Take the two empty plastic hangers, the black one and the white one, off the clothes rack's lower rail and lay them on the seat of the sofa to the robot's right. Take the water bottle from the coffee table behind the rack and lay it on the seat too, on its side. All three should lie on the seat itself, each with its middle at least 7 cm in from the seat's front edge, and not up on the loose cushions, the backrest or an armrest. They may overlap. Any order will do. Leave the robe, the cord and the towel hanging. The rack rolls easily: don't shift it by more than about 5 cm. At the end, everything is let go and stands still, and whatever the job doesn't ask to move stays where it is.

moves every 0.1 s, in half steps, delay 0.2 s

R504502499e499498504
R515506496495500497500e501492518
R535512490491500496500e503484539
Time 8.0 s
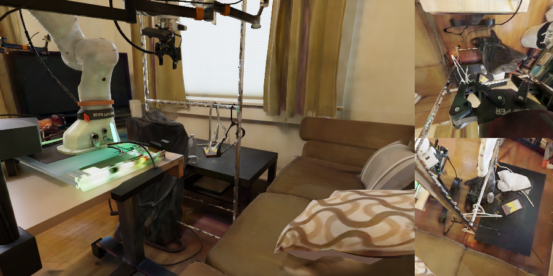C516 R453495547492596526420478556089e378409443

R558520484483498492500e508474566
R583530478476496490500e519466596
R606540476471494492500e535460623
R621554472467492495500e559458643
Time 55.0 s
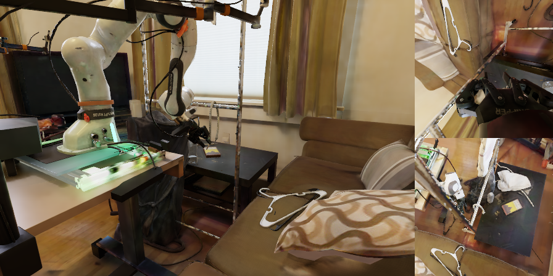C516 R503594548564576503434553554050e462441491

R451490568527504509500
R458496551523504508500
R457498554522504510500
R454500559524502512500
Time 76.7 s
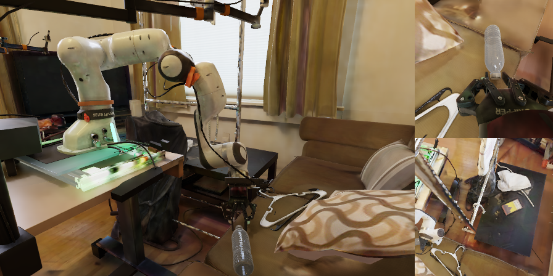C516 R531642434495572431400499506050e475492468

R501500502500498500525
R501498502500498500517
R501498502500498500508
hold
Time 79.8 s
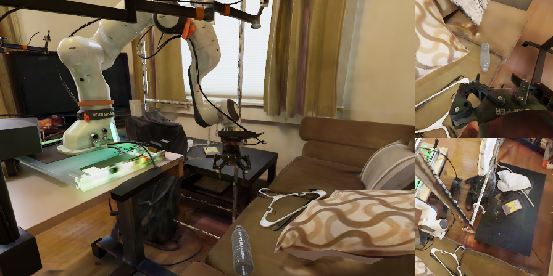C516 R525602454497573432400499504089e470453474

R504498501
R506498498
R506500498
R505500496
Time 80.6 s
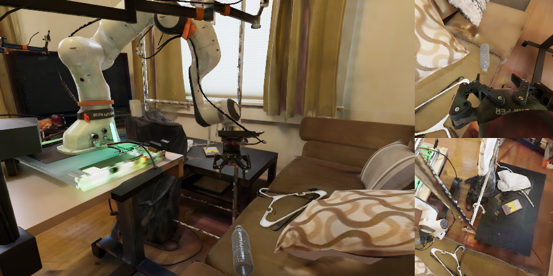C516 R525601454496572431400500506089e470453475

hold
hold
hold
hold
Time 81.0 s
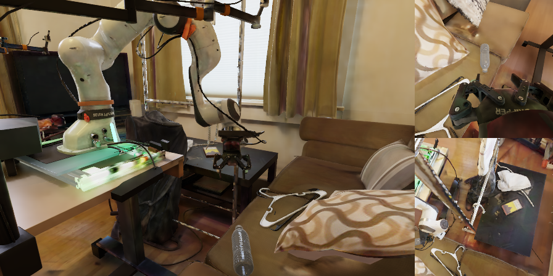C516 R525601454496572431400500506089e470453475

hold
hold
hold
hold
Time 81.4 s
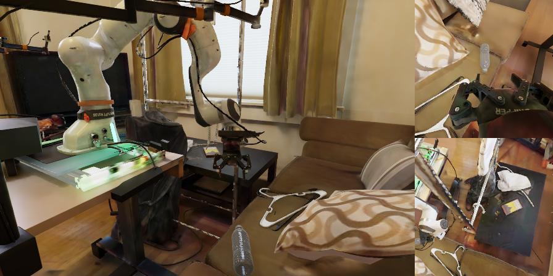C516 R525601454496572431400500506089e470453475

hold
hold
hold
hold
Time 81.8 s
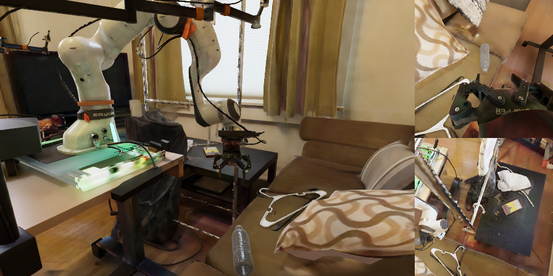C516 R525601454496572431400500506089e470453475

done
